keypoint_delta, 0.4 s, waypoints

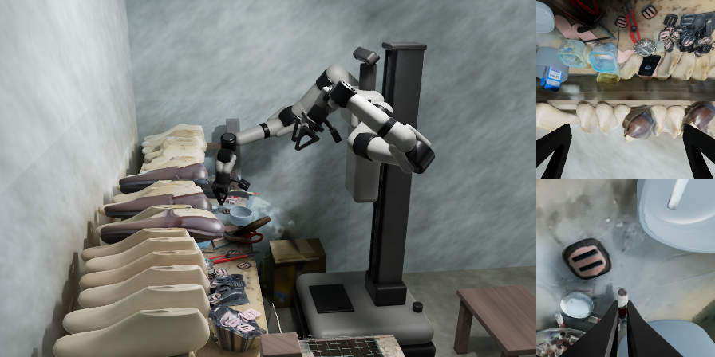R -189 800 1915, -8 100 5, -16 4 -99, 6. L 91 452 1574, -57 82 -2, 7 2 -100, 89. Camera 859, 0 34 94, 100 0 0

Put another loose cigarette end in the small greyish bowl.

R529452463522503480519501489
